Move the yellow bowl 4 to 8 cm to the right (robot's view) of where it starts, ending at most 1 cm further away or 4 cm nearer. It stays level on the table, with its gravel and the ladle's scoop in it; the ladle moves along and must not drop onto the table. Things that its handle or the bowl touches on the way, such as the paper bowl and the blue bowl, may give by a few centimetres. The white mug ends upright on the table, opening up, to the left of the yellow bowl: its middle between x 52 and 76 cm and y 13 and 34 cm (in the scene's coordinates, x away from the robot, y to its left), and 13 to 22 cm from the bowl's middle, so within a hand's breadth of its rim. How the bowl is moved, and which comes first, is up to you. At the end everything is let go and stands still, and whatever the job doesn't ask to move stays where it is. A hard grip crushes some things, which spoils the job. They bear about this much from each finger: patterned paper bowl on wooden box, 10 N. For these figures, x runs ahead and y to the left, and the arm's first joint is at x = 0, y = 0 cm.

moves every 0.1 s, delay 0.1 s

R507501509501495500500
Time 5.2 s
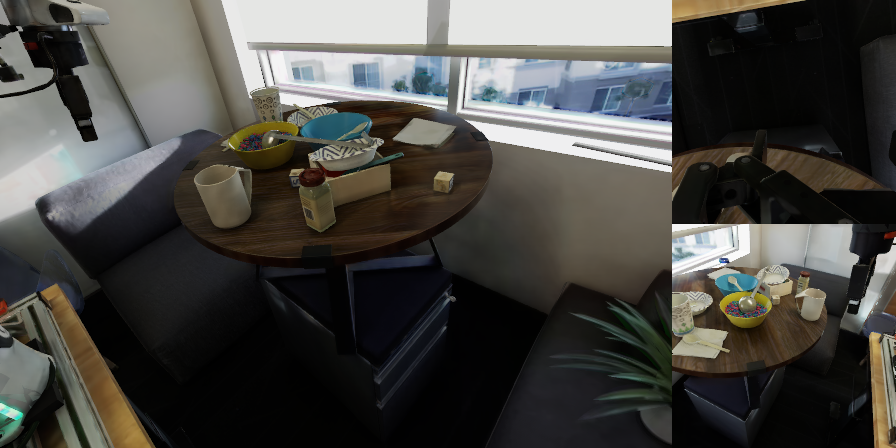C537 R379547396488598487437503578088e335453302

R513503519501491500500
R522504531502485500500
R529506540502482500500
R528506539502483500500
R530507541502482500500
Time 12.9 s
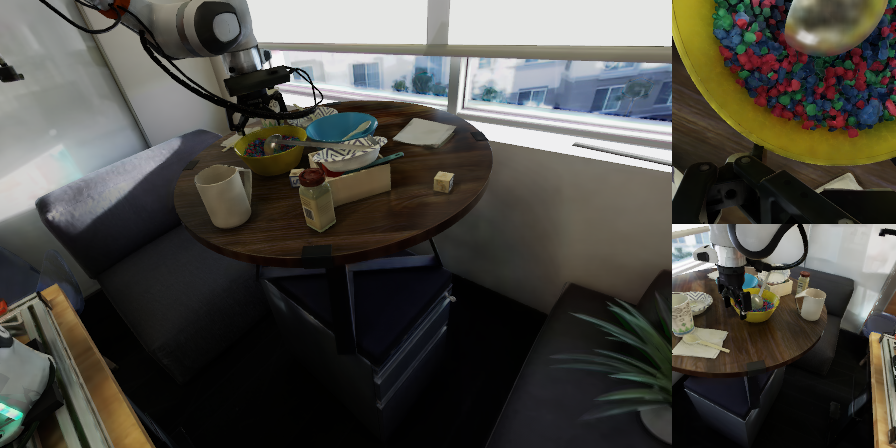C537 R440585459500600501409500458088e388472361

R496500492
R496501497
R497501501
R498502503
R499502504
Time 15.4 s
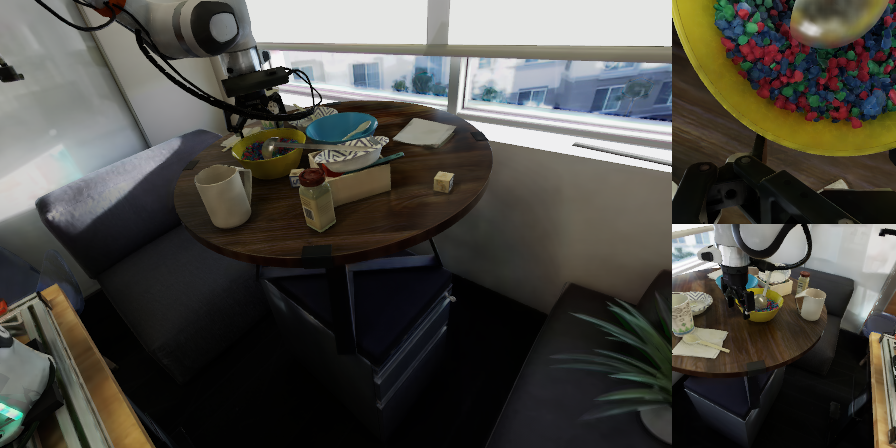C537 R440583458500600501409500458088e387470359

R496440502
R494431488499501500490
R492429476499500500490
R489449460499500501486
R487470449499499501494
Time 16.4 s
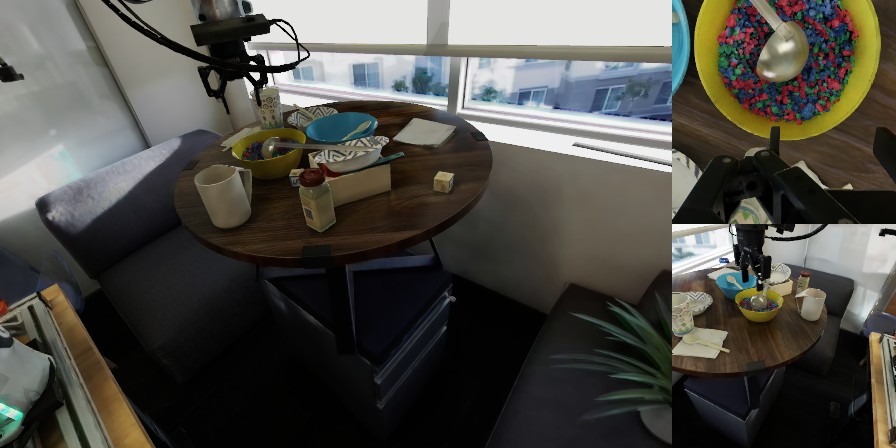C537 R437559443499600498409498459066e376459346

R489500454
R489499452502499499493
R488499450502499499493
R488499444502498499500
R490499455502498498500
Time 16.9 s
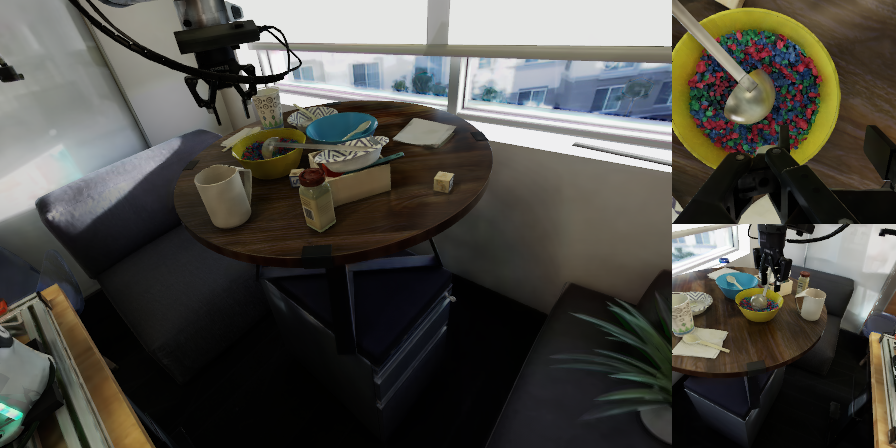C537 R434559428498600498409497460058e369454337

R490499453502498498494
R488500452502498498494
R487501446502498498495
R490500456502499498500
R490500454503499498494
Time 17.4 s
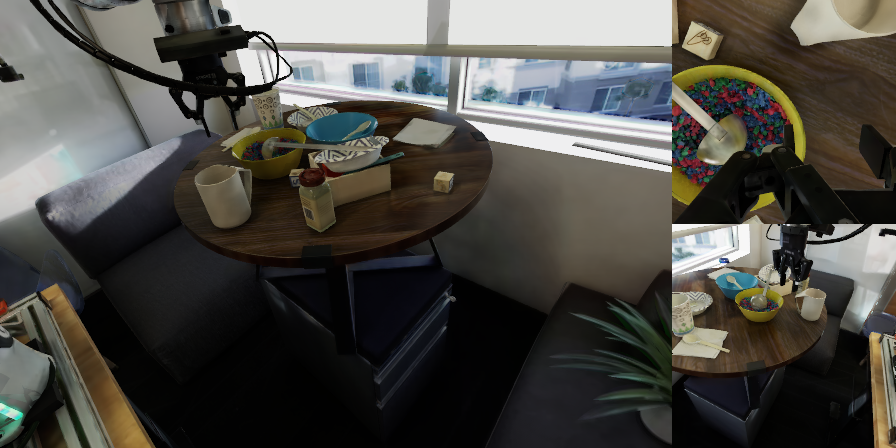C537 R432559414498600498409497459052e361451328

R489500452503498498494
R488501447502498498494
R490501457502498498500
R490502459502499497494
R490503462502499497494
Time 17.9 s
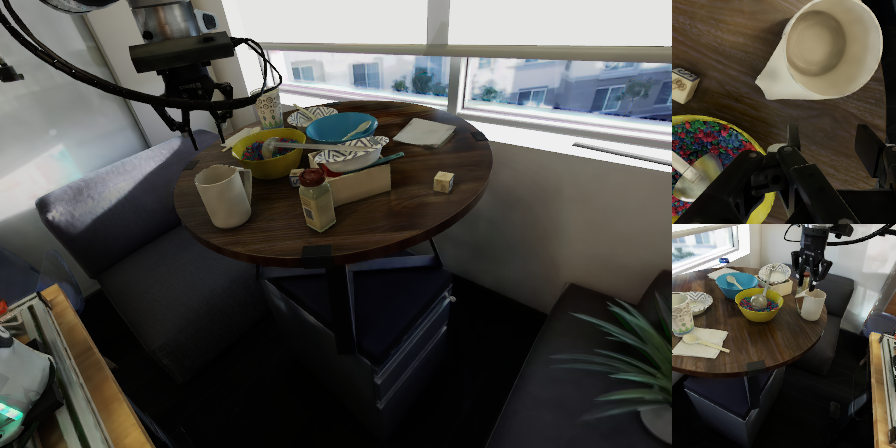C537 R430558400498600498409497460045e353450320

R491505463502498498500
R492505465502498498500
R494504470502498498500
R495503477502499498500
R495503481502499497500
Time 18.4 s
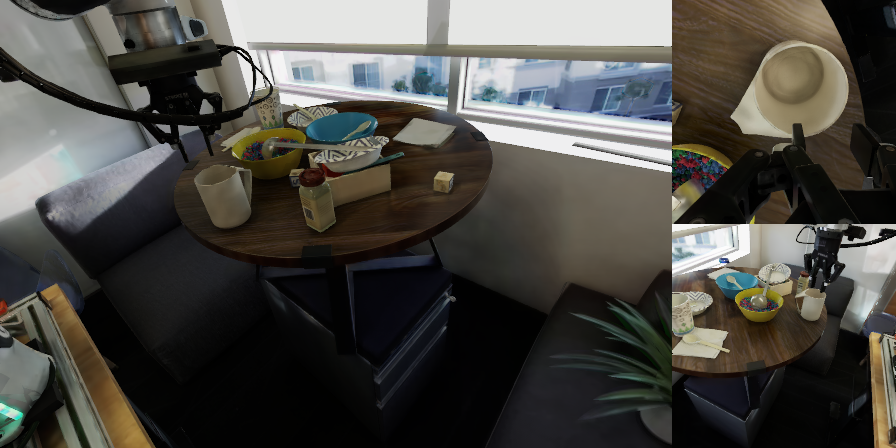C537 R428559390497600498409497459040e348450315

R496503483502498497500
R496504483502498498500
R497504482502498498500
R498503482502499498500
R498503482502499498500
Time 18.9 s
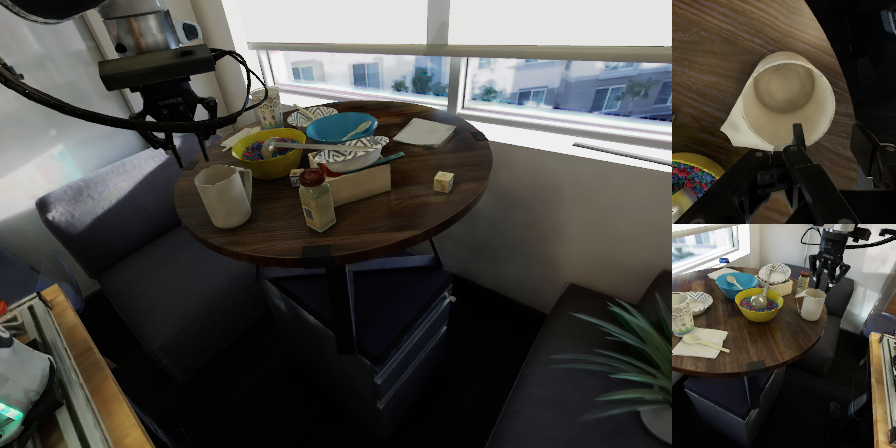C537 R427560387498600498409497459040e345450313

R498503485502499498500
R498502488502498498500
R498502491502498497500
R498502492502498497500
R498502493502499498500
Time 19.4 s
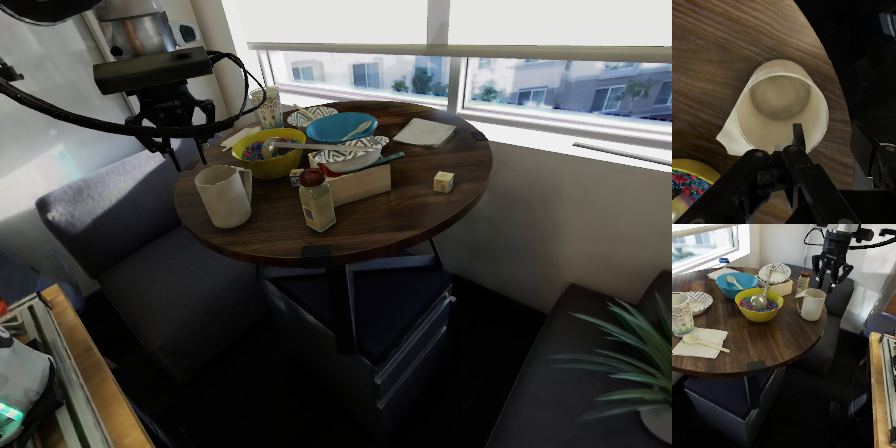C537 R427560385498600499409498459040e344450311

R498502493
R499502494
R499501495
R499500498
hold
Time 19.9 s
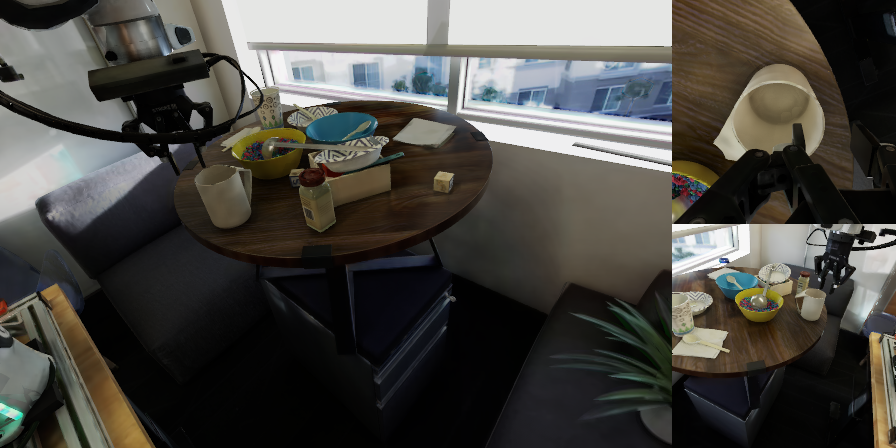C537 R426561383499600500409500459040e342450310

hold
hold
hold
hold
hold
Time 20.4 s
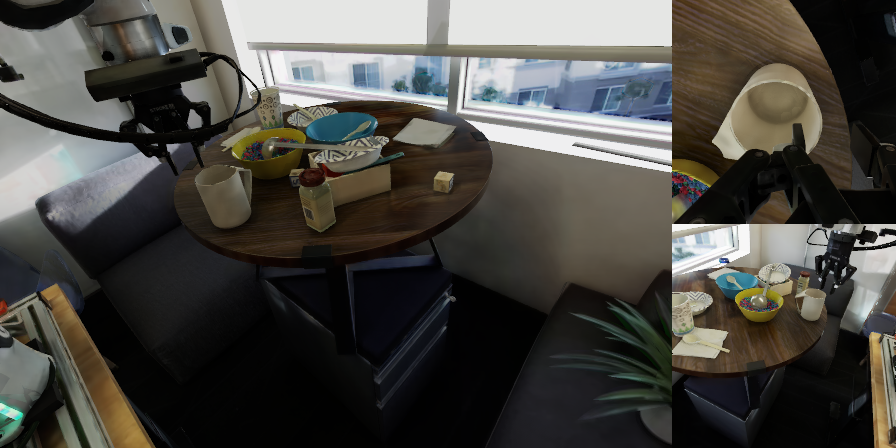C537 R426561383499600500409500458040e341450310

hold
hold
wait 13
R499509499
R498518500
R498517500
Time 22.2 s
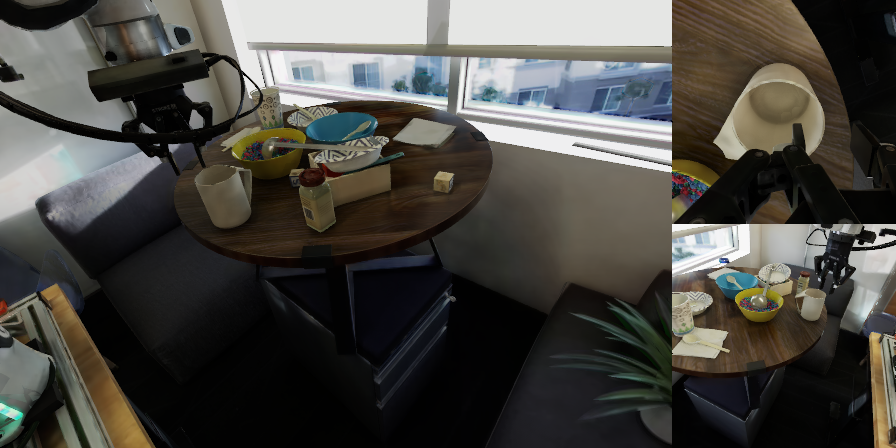C537 R426561384499600500409500458040e342450311

R497521499
R497521499
R496520498
R496519498
R496514498
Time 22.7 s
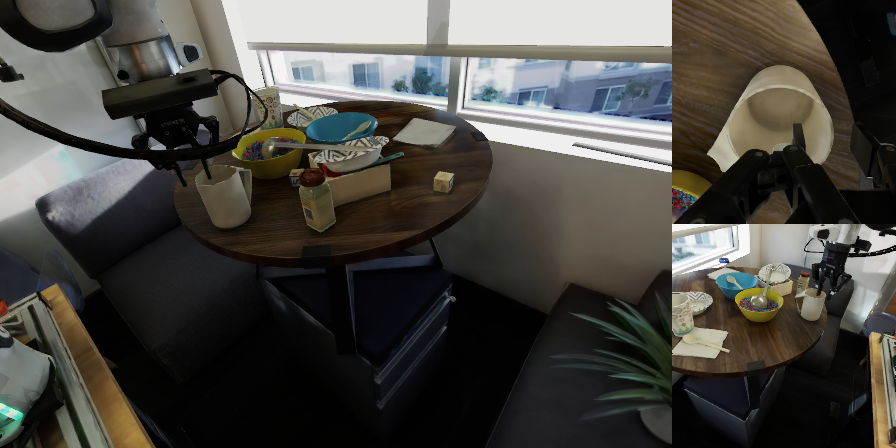C537 R427568384499600500409499458040e345450313

R496512498
R497511498
R496512498
R496513498
R496512498
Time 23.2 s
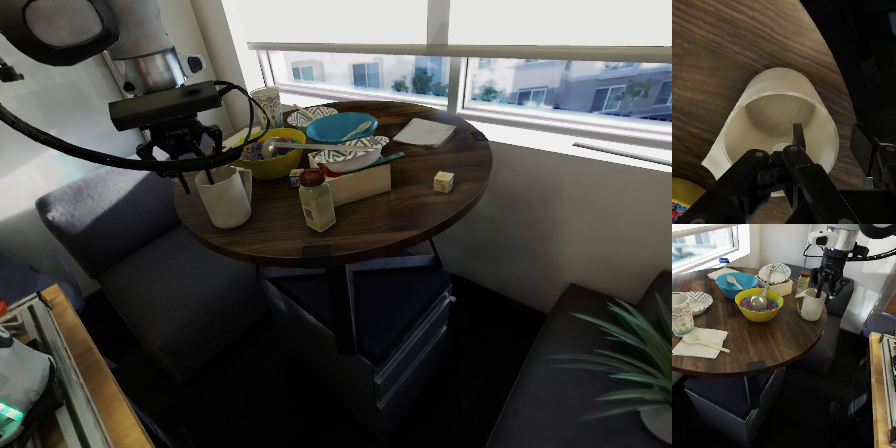C537 R427571384499600500409499458040e347450314

R496509498
R496506498
R496504498
R496503498
R496502498
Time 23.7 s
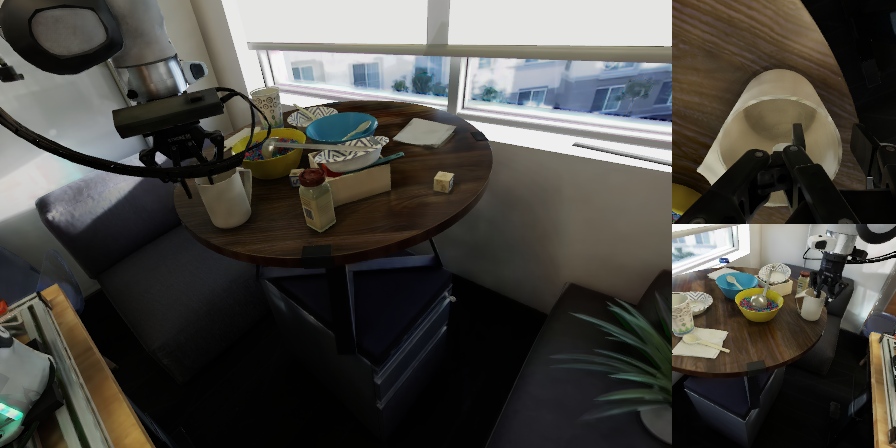C537 R426574384499600500409499458040e348449315

R497500498
R498499499
R498498499
R499497500
R499498500
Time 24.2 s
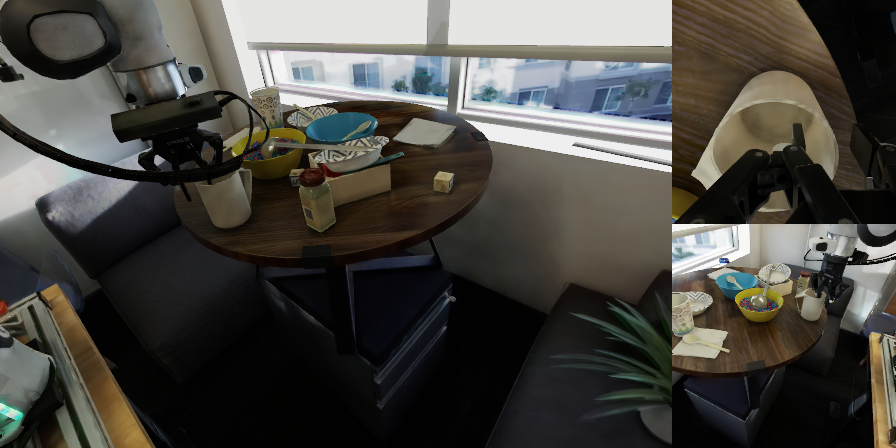C537 R426574383499600500409499459040e348450315

hold
hold
hold
hold
hold
R501500500499500500460
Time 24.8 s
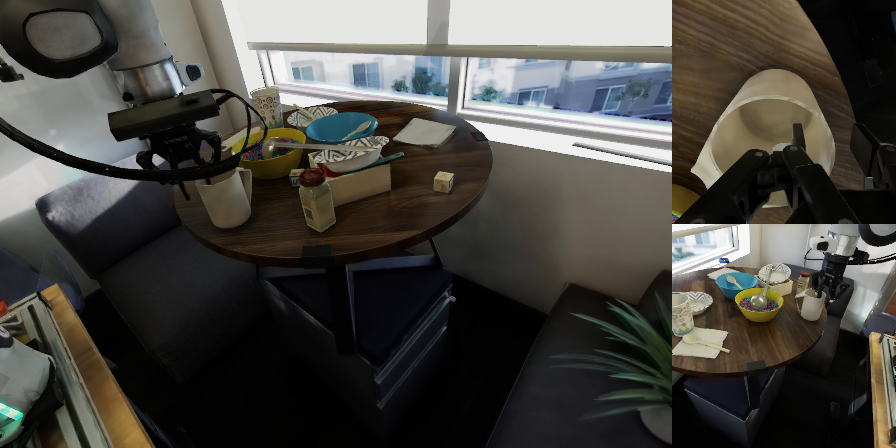C537 R425574383500600501409500459040e347450314

R501500500499500500460
R501500500499499500463
R501500499499499500472
R501500499499499500482
R501500499499499500491
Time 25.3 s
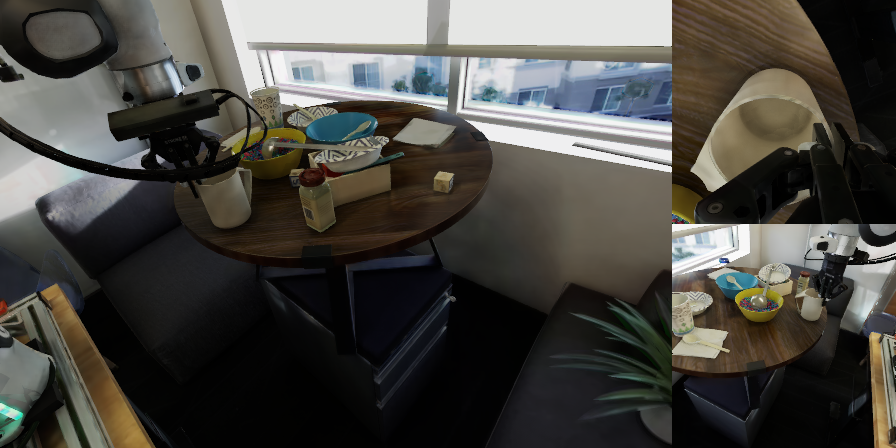C537 R425574383500600500409500459004e347450314

hold
hold
hold
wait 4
R500492500
R500483500
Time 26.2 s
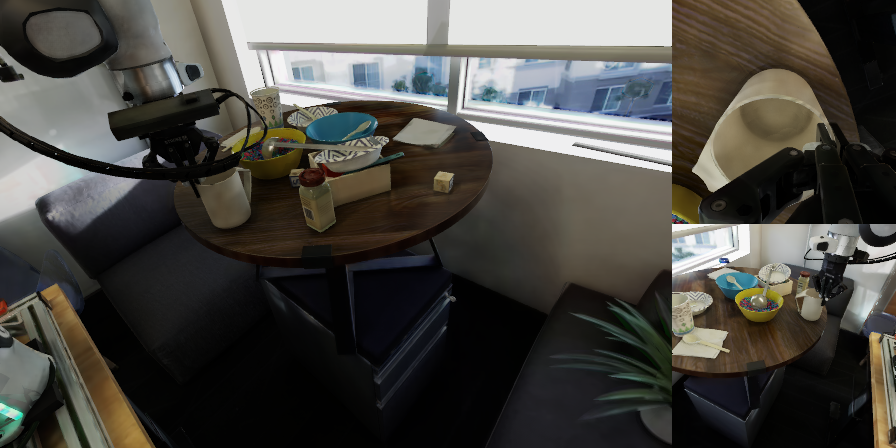C537 R425574383500600500409500458004e347450314

R501477500
R502472501
R501477500
R501484499
R500490499
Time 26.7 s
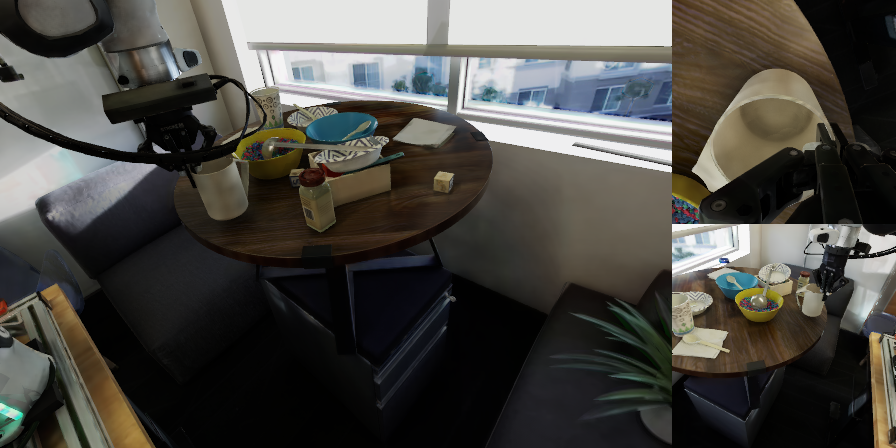C537 R426568384499600499409499458004e345450313

R500494499
R500495499
R500495499
R500495499
R500496500
R499497500
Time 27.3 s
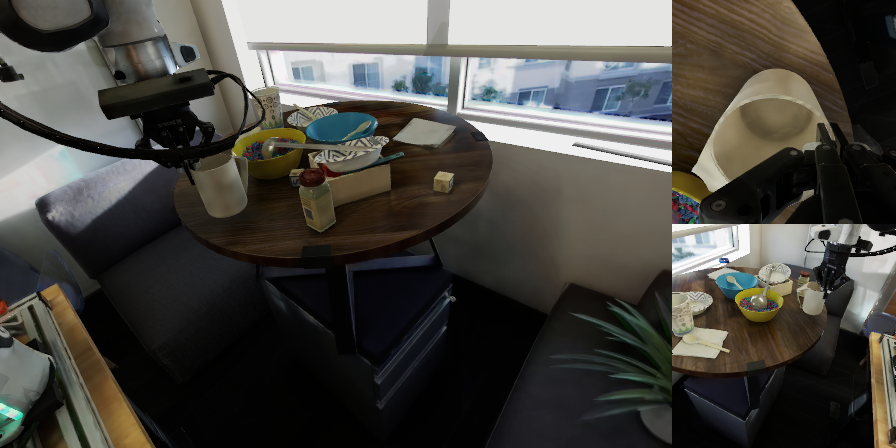C537 R426566383500600499409499458004e344450312

hold
hold
hold
R499502501
R499502501
R499502501
R499502501
R499502501
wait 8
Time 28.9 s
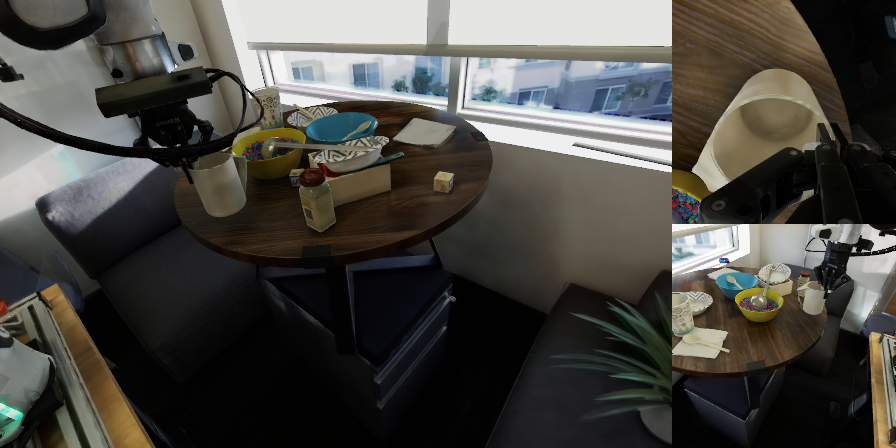C537 R425566383499600499409499458004e344450312

hold
R494499509
R486499517
R477499528
R470498535
R473498532
R473498534
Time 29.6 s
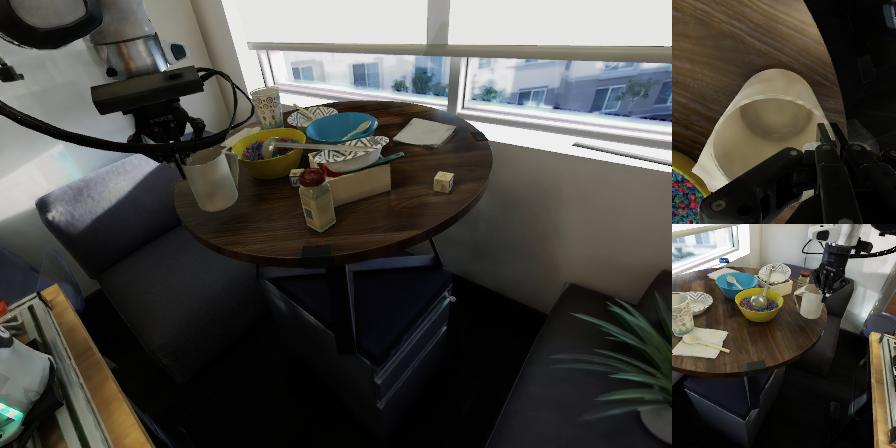C537 R417566391499600500410499456004e344450312

R474497535
R479497533
R480497537
R480498541
R483498538
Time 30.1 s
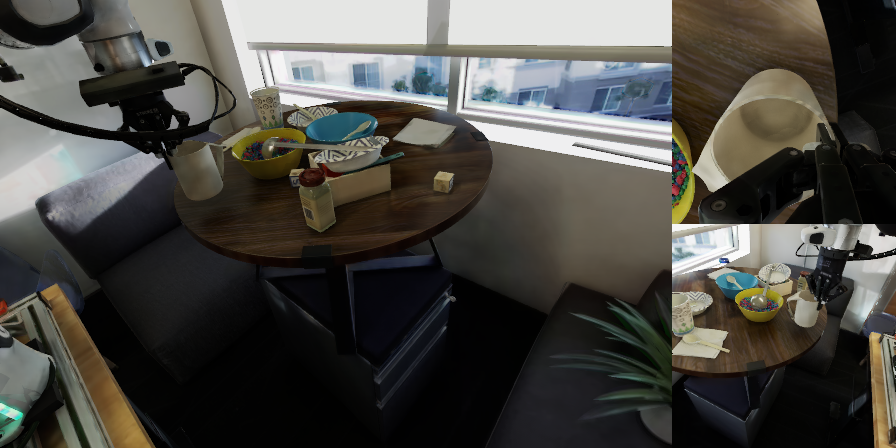C537 R408566402500600500410500456004e344450314

R485499543
R487499547
R491500543
R494501547
R498501550
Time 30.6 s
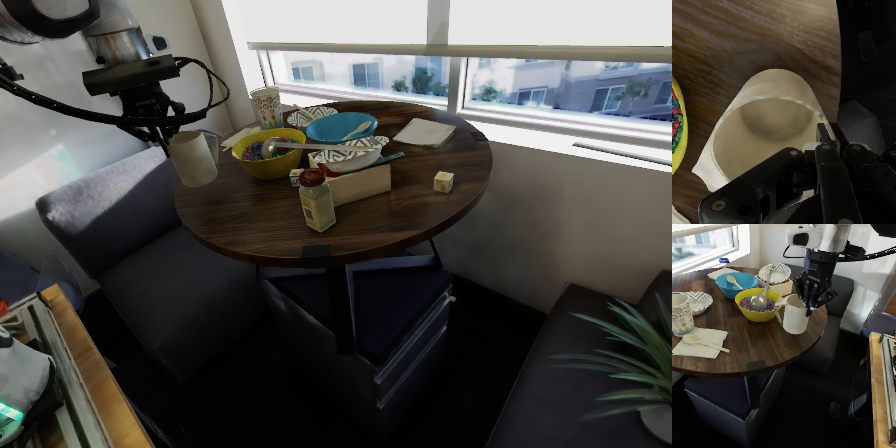C537 R402565415499600500410499457004e349450320

R501501546
R505502548
R508502550
R508502545
R508502548
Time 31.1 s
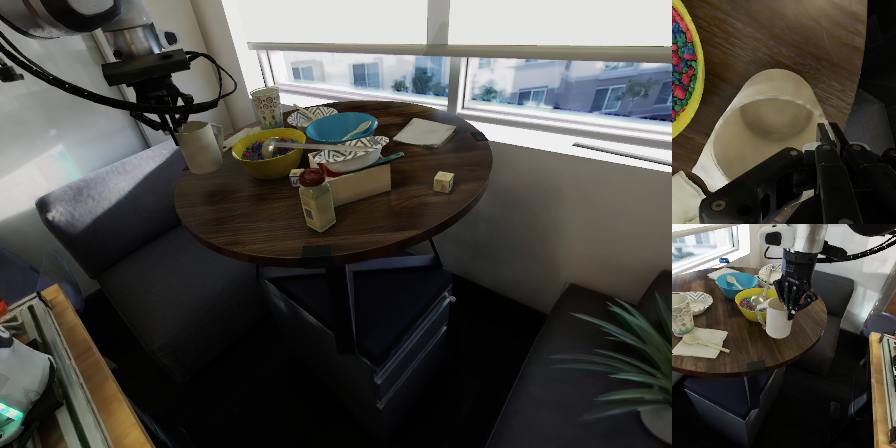C537 R402566431499600501410500457004e357451330

R508502547
R507501544
R506506537
R505509530
R505511523
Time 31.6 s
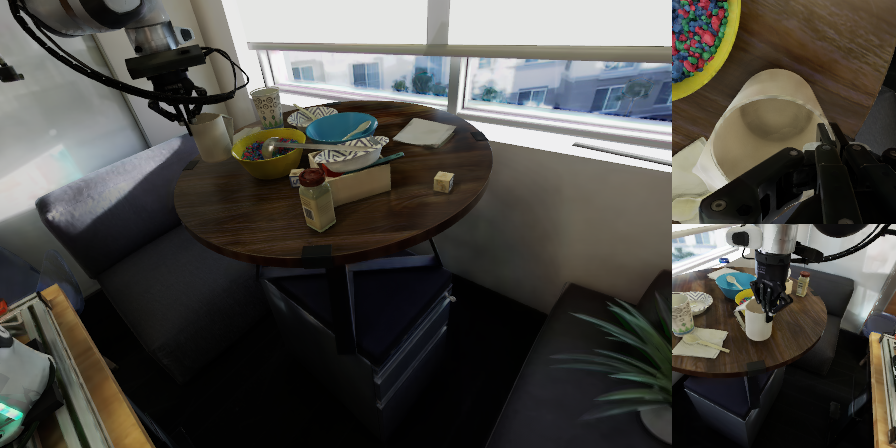C537 R404567444499600502410500457004e365454340

R504510518
R503507514
R502506510
R501505507
R501506506
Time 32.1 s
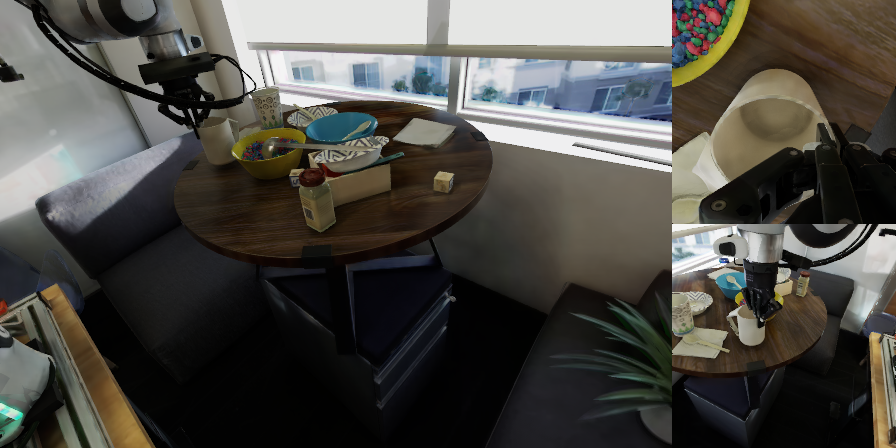C537 R405572448498600500410498457004e369456345

R501507505
R502508506
R502506506
R502503507
R502502506
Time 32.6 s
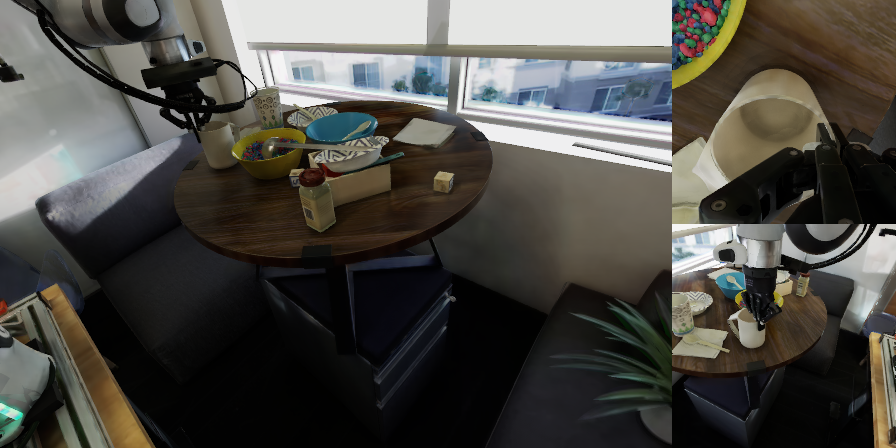C537 R405573448498600499410498457004e370457346

R502502506
R502502506
R502502506
R501502506
R501501504
R501501502
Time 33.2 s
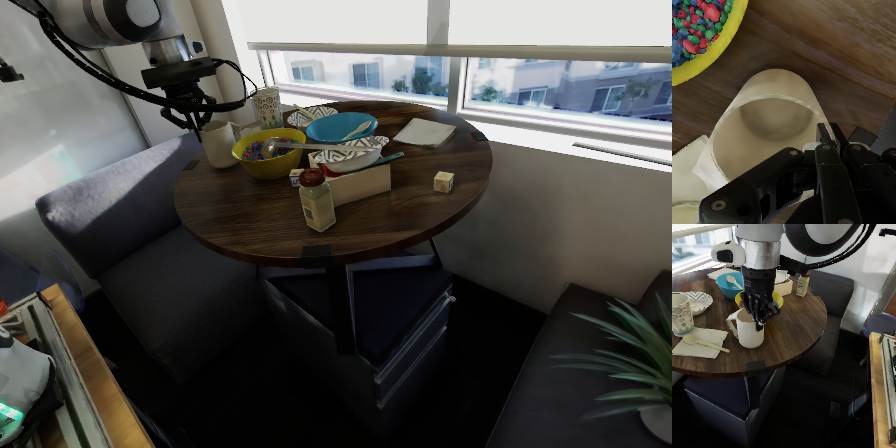C537 R405574449500600500409499458004e370457346

hold
hold
hold
hold
hold
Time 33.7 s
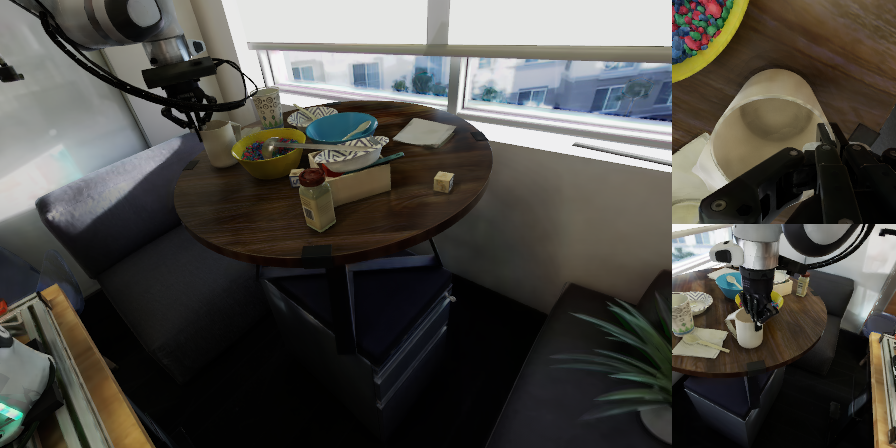C537 R405574449499600500409499458004e370457347

hold
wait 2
R500501499500500500526
R500501499500500500526
R500501499500500500523
R499499500500500500514
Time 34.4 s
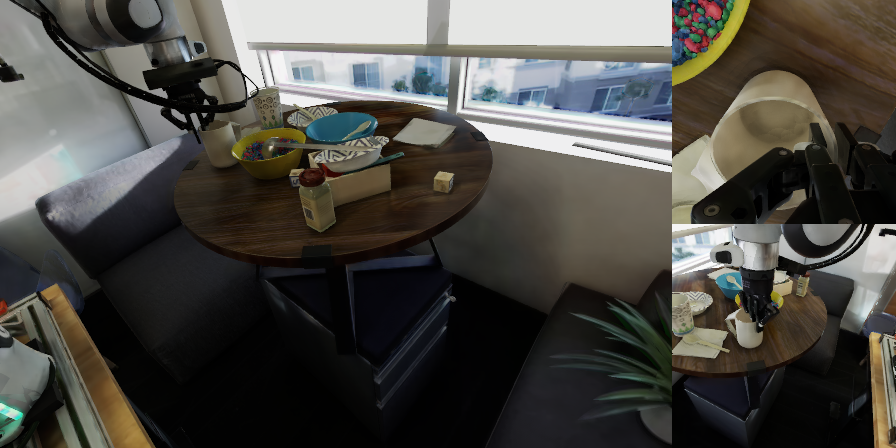C537 R406575449499600499409499458024e371457347

R499497500501500500505
R499496500
R499496500
R498496499
R498497499
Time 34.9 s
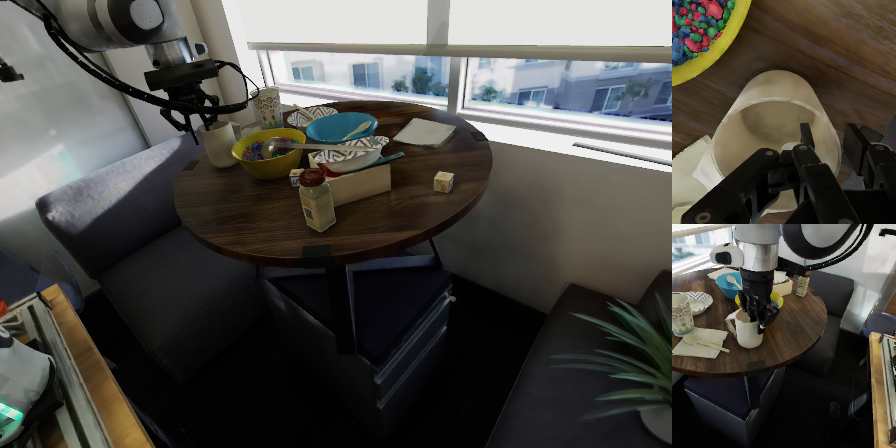C537 R406575450499600500409499458030e371458347

R498497498
R499498498
R499499498
R498490498
R498480497
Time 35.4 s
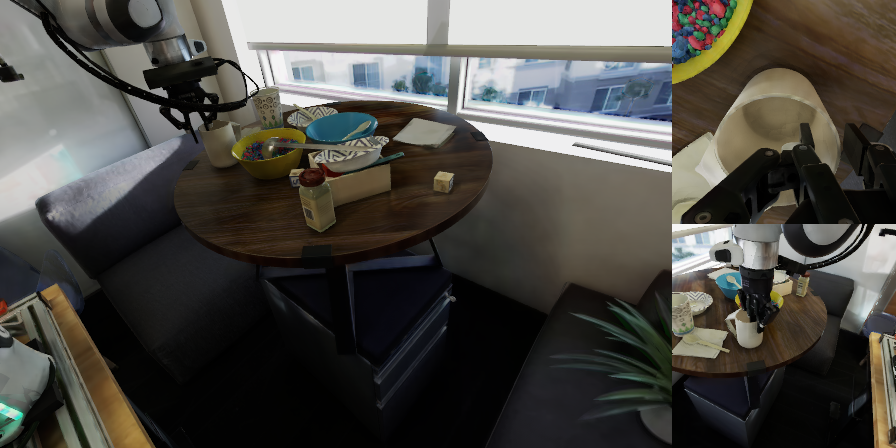C537 R406574450500600501409500458030e370457346

R497465496499500500509
R496453494498500501509
R491447490498500501535
R487446486499499501528
R486455485499498501539
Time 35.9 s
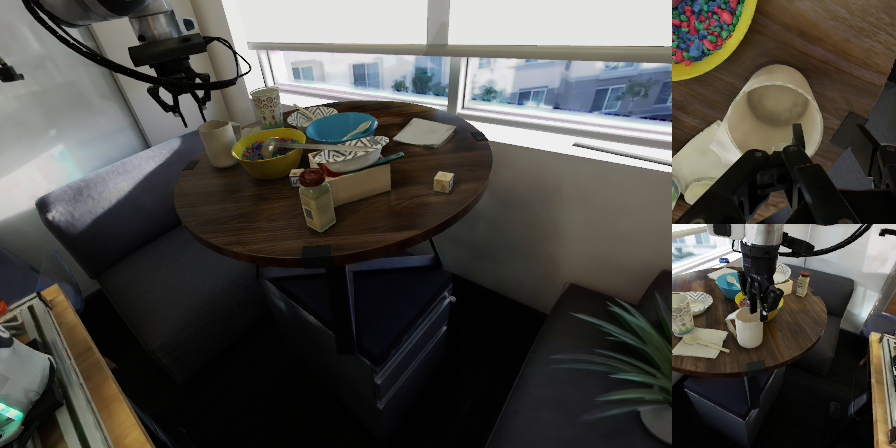C537 R404559448501600501408501460049e365454341

R487465485499498502530
R491480489498498502522
R494493492498498502513
R497501495498498502500
R497504496498498502500
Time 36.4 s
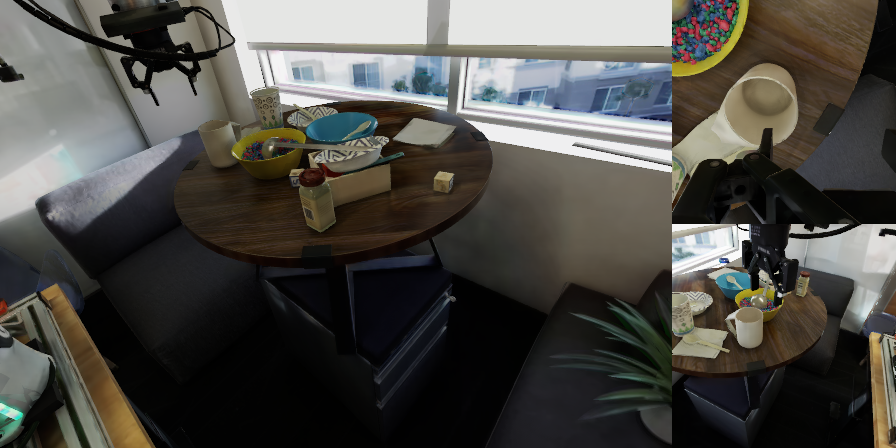C537 R402549446502600501408502460080e360452335

R498503496498498502500
R498502497498498502500
R498501498
hold
hold
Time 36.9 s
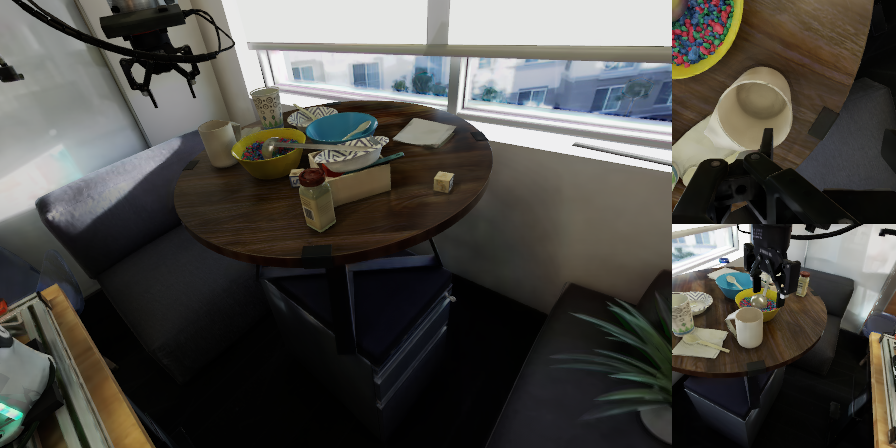C537 R401550444500600500409500458080e360452336

hold
R501500502
R502500502
R502500502
R502499502
R501499502
R501499502
hold
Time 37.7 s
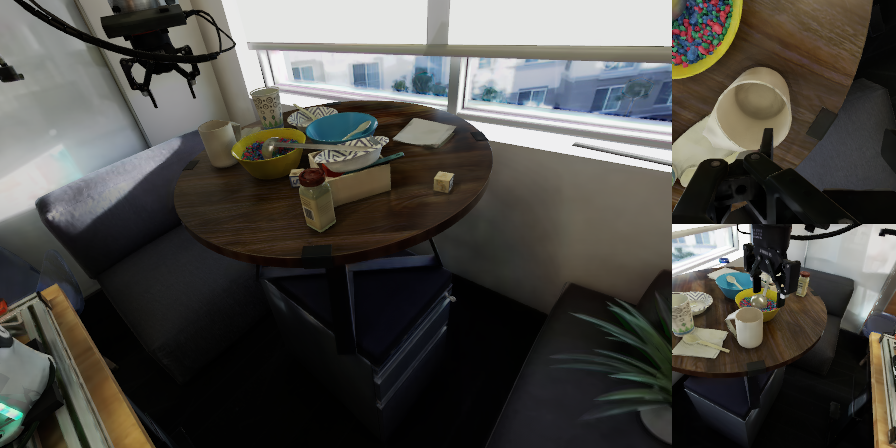C537 R401550444500600500409500458080e360452336

hold
hold
hold
hold
hold
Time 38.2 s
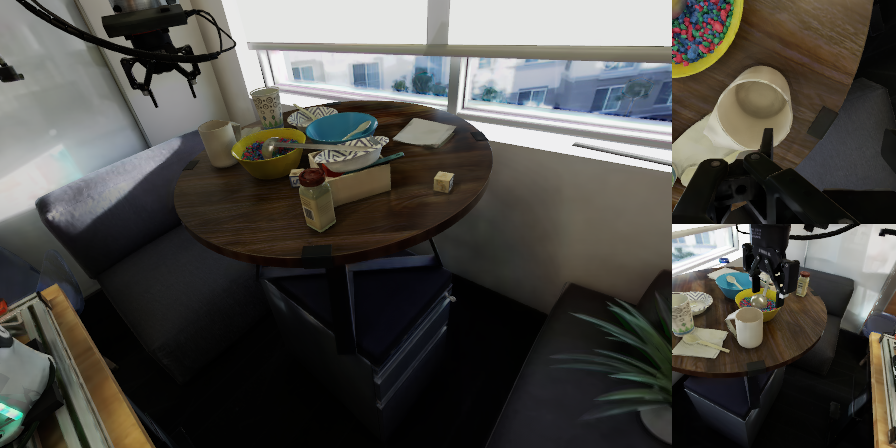C537 R401550445500600499409500458080e361452336

hold
hold
hold
hold
hold
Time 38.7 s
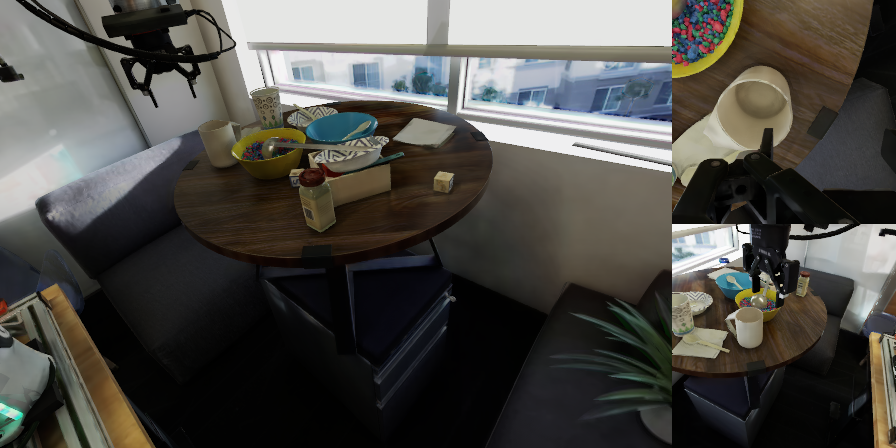C537 R401550445500600499409500458080e361452336

hold
hold
hold
hold
hold
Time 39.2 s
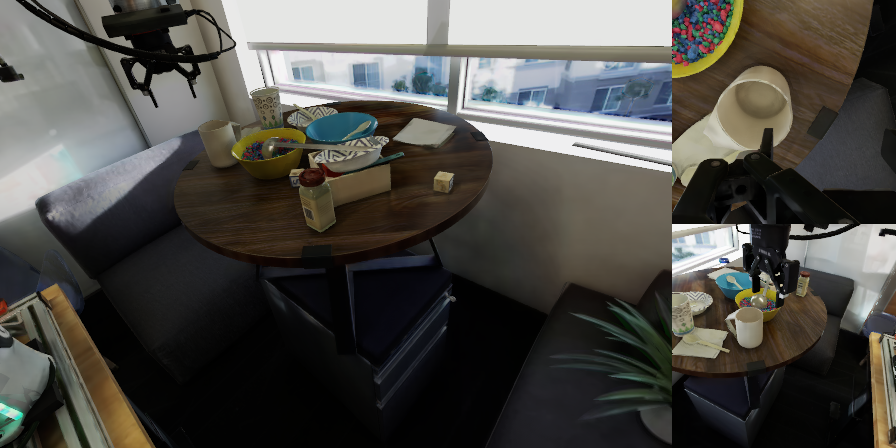C537 R401550445500600499409500458080e361452336

done
